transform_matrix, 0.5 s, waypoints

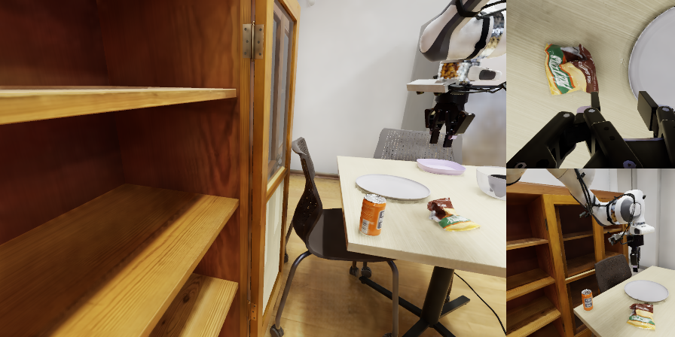R 595 -357 234, 1 -3 -100, 98 -18 2, 43. Camera 94 407 385, 90 -31 -31, -32 -95 0
matrix: 0.183 0.983 0.012 0.595 0.983 -0.183 -0.025 -0.357 -0.022 0.017 -1.000 0.234; gripper: 0.043

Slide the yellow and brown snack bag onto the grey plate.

matrix: 0.688 0.725 0.003 0.576 0.725 -0.688 0.000 -0.371 0.002 0.002 -1.000 0.194
